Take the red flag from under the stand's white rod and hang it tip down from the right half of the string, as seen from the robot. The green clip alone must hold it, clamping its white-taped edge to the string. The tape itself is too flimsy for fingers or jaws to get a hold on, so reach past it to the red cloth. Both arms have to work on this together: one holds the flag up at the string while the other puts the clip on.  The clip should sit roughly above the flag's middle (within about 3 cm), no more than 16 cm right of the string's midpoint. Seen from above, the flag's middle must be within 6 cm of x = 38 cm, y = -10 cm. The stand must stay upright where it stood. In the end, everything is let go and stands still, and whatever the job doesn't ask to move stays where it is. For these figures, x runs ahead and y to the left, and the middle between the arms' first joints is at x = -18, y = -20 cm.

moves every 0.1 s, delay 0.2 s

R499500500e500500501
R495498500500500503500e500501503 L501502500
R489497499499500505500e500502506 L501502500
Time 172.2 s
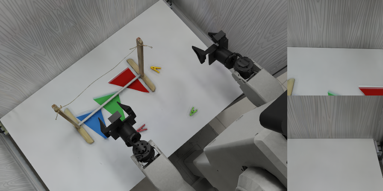C576 R564758371438538569575503566090e664745248 L473754296439535571575499566089e581746179

R483497497498499508500e501503509
R480497497497499509500e502503512
R478495498496500511500e502504515
R474494497495500513500e503505518
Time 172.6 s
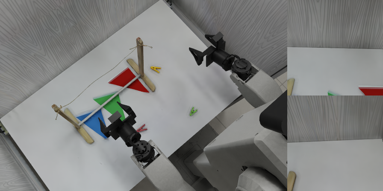C576 R560758369435536568575510566090e665745249 L473754296439535571575499566089e581746179

R473497495494500513500e504505520
R473500494492500513500e504504521
R474502493490501514500e505504523
R475505493488502514500e505504525
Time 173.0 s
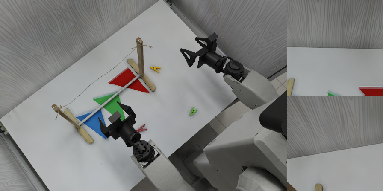C576 R550757366430530565571530564090e666747255 L473754296439535571575499566089e581746179

R476510492487502513500e505504526
R478516491485503511500e505503528
R481522490482504509500e506503529
R484527488480505507500e506502530
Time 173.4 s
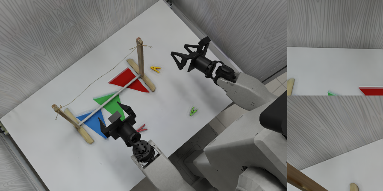C576 R539762360426529561564557551090e669748265 L473754296439535571575499566089e581746179

R488532488479506505500e506501531
R491537485478506503500e506500531
R496543483477506500500e507499531
R502547480476506497500e507498531
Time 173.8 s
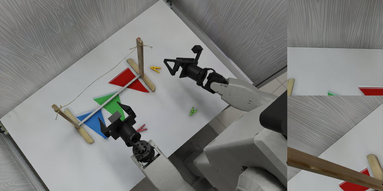C576 R534773354427539556562573528090e671748274 L473754296439535571575499566089e581746179

R507550479476507494500e507497530
R512552477476507492500e506497530
R517551475476507491500e506496529
R523550474477508489500e506495528
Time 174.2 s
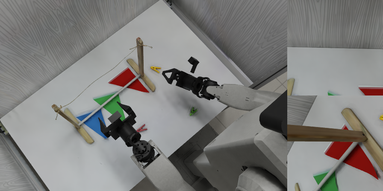C576 R536796341436565542568573491090e674748286 L473754296439535571575499566089e581746179

R527547473478507487500e506495527
R530544473479507486500e505494526
R532539475481507486500e505494524
R534534476483506486500e505494523
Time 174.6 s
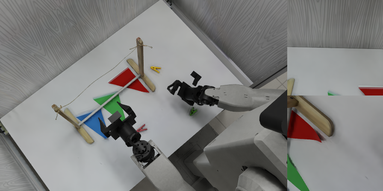C576 R546815326452585521576552462090e676746295 L473754296439535571575499566089e581746179

R534529478484506486500e505494520
R533524480485506487500e504494519
R529519484488505489500e503495516
R525515487490504490500e503495514
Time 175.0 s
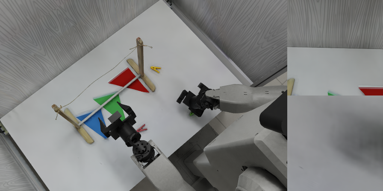C576 R560828314471596501580525446090e678744302 L473754296439535571575499566089e581746179

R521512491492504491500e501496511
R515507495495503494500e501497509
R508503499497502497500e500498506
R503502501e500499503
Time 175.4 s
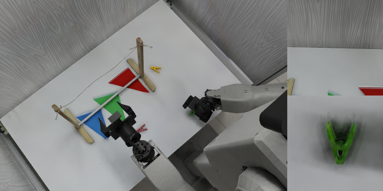C576 R568832308482598491580510441090e680742306 L473754296439535571575499566089e581746179

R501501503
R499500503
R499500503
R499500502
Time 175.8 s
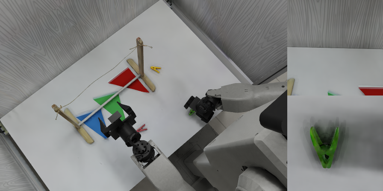C576 R569833308483598489579507440090e680742307 L473754296439535571575499566089e581746179

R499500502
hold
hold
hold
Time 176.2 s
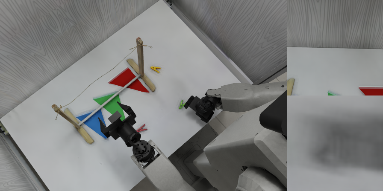C576 R569833308483598489579507440090e680742307 L473754296439535571575499566089e581746179

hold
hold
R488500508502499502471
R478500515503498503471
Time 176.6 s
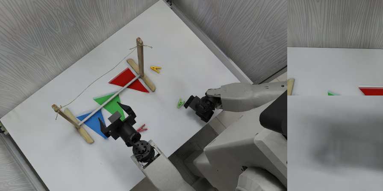C576 R569833308483598489579507439090e679742308 L473754296439535571575499566089e581746179

R473499519503498504484
R479496512502498503500e487507493
R484497509502498503500e490507490
R486499506501499503500
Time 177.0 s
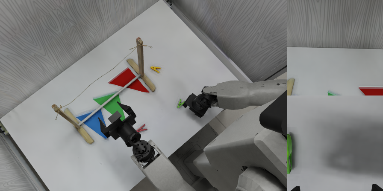C576 R562833315481598493580512442060e675743309 L473754296439535571575499566089e581746179

R490503499
R491501503501499501500
R491500503
R490498505501498502500
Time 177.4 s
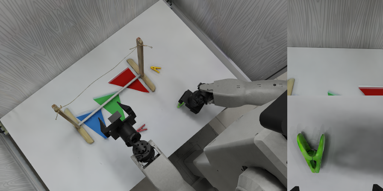C576 R559833317479598494580514442060e672745307 L473754296439535571575499566089e581746179

R491499506e494504494
R493500505501499502500e495504492
R491500502
R495500499
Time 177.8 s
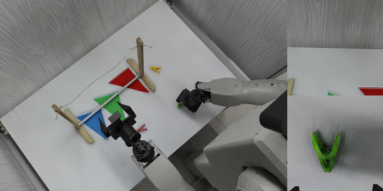C576 R555833320477597495581516444060e670746307 L473754296439535571575499566089e581746179

R499501498
hold
hold
hold
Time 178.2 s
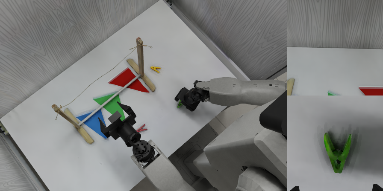C576 R554833320476597495581517443060e669747306 L473754296439535571575499566089e580746178

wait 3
R502508505498499496482 L507509506494505503500
R505516511495499492482 L514518513488510506500
R504518514494499491491 L517524517485513508500
R499512516496500494500 L512523515485512509500
R497508516 L512521515485512509500
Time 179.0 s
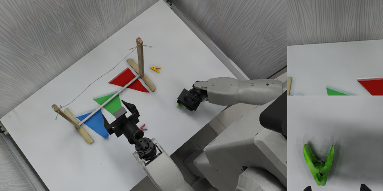C576 R557839319486598487583505444041e665747309 L479759300444541572582511557089e575746175

R500508513 L514521516485513508500
R502508506 L513521516485513508500
R503508498e498505485 L512521515485512509500
R502506498e498505484 L512521516485512509500
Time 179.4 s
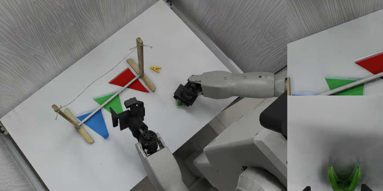C576 R555841325487598488583504444041e661747314 L485768306452550572588530538089e561746171

R501506495 L512521516485512508500
R501505494 L511521516485512508500
R501503499 L509519516486512509500
R501503500 L509519517486512509500
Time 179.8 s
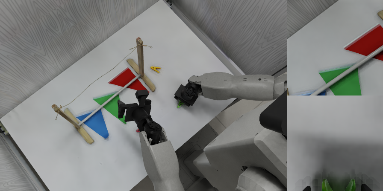C576 R555843325488598488583503444041e660748311 L492777313458560568588545514089e546747172

R501504500 L508520516486512509500e470502518
R500504500e498503491 L508519517486512509500e473503521
R500503500e498503490 L509519517486511509500
R501504496 L513519518486512508500
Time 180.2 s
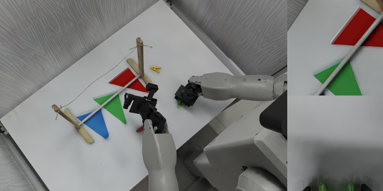C576 R556844325488598487583503445042e660748310 L497786318461569562582556489089e532747178

R501503499 L507518517486512509500
R501503499 L495508511492506507500e491503518
R500502499 L496506511493505506500e501505517
R501502499 L506511510492506506500
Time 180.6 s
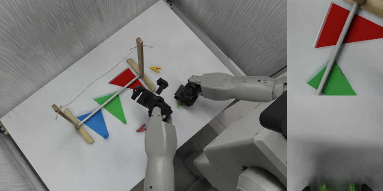C576 R555844325488598487583503444042e660748309 L504793324465576555574558467089e523747186

R500502499 L523520510490509501500
R500503499 L503506508496504503500e507505512
R501503499 L492499509498501505500e514506510
R501503499 L500505506496502503500
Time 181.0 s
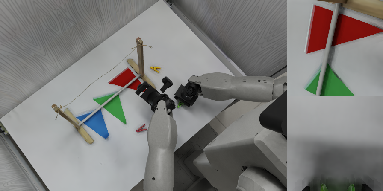C576 R555844325488598487583503444042e660748309 L506798327465580549566558453089e522748192

R500502499 L517514504494505499500
R500502499 L508507505496504501500e515505508
R501503499 L498502506498502503500e521507508
R501503499 L502503507498502502500
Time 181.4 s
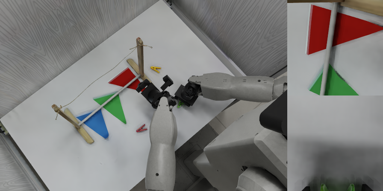C576 R555844325488598487583503444042e660748309 L507801329464581546562557446089e524750196

R500502499 L515510504496504500500
R500502499 L507507502497503501500e520505506
R501503499 L497500503e520505504
R500503499 L499498503
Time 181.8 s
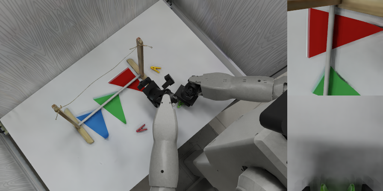C576 R555844325488598487583503444042e660748309 L509802330464582544558557442089e529751198

R500502499 L512504500
R500502499 L504502499
R501503499 L498500499
R500503499 L497500500
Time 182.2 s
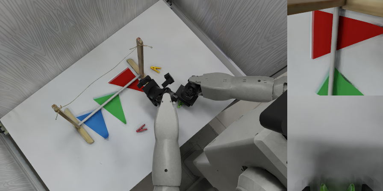C576 R555844325488598487583503444042e660748309 L509802332464582545559558443089e532752199

R500503499
R501502499
R501502499
R501503499
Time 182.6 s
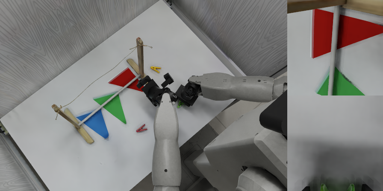C576 R555844325488598487583503444042e660748309 L508802331463581545559558443089e532752199

R500503499
R500502499
R501502499
R501503499500500500470 L497513505499500500460
R501503499500500500470 L493527510498501500460
R500500500500500500481 L500500500500500500460
R500500500 L500500500500500500460
L499497503502500501461
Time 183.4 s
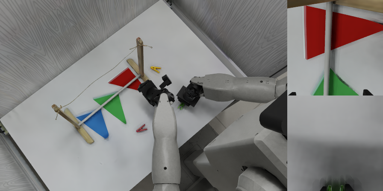C576 R558844323488598486583502444015e662748308 L507808331463583543558556441047e533752200

R495499502 L497510499499500500476
R496500504 L501502499
R498500502 L502498501
L501498502
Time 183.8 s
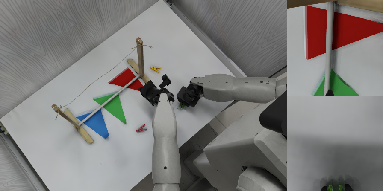C576 R558844324488598487583502444015e662748308 L506808332463582543558557442000e533752201

L501498502
L501498501
R501495499 L497512506499501500500
R501490499 L493526512498502500500
R501487501e507491523 L489537514496501499500
R502491507e505493520 L493522512e515504519
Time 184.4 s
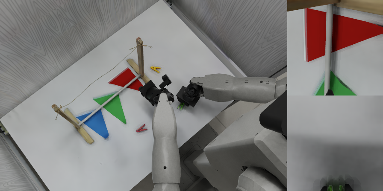C576 R557843321488598485583502444015e662748309 L505813333464583543557556440000e534753203

R504489508503501501500e509494512 L493519514499501500500e517503520
R505484504503501502500e514494506 L494525515499502500500
R505481503504500503500 L498539513496502498500
R503489503503500502500 L496525509
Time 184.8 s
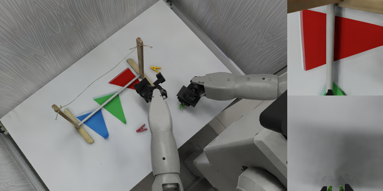C576 R557837322487598487583504444015e665746313 L501822339464583542556555438000e537753211

R506488501504500503500 L493520512499501500500
R508482501506501504500 L492524516499502499500
R510478500506501505500 L491533516497502499500
R513474501507500506500e529490494 L492528511
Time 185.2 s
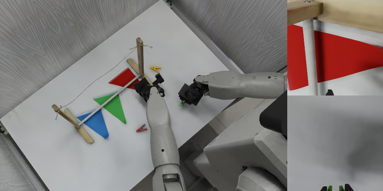C576 R558832324483598492583510445015e669744314 L500832341466585540555552435000e537753217

R514469504509500507500e532488494 L495522509
R515467501510501507500 L498517505
R515468499509500507500 L501517501
R515467500509500508500 L504510497
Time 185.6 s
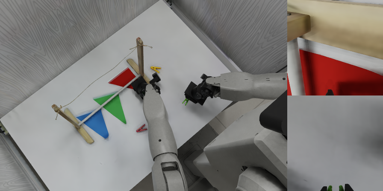C576 R562818325473596504580525446015e681739312 L497843346467586539555551434000e538753227

R515466502509500507500 L508506491
R515466504510501507500 L516505484
R513466502509500508500 L524505479
R514466500509500508500 L527506474
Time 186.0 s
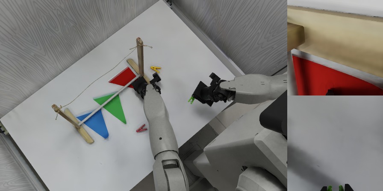C576 R566805325463591515577540450015e693732312 L499844346467586540555552435000e539753226

R516467500509500507500 L527506472
R511480500506500504500 L525505469
R506493500 L524505467
R502501501 L522506464
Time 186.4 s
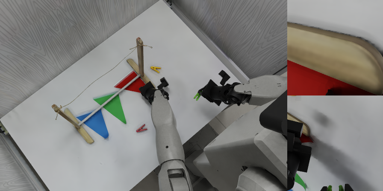C576 R570794325454586524573552455015e701726313 L508844339468586540555552435000e543754219

R498499502 L521506462
R498499502 L520505461
R499499502 L519505461
R499499502 L518505461
